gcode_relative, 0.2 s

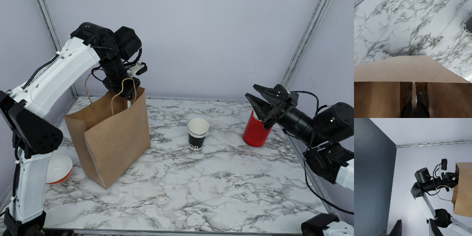R 253 -197 400, 53 79 32, 10 32 -94, 29. L 369 167 284, 35 -11 -93, -50 -86 -9, 6. Camera -180 11 682, 75 -2 -66, 1 -100 4

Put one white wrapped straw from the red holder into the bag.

T1 G91 G1 X0.0 Y0.0 Z0.0 A0.0 B0.0 C0.0 S30.4
T2 G91 G1 X0.0 Y0.0 Z0.0 A0.0 B0.0 C0.0 S4.7
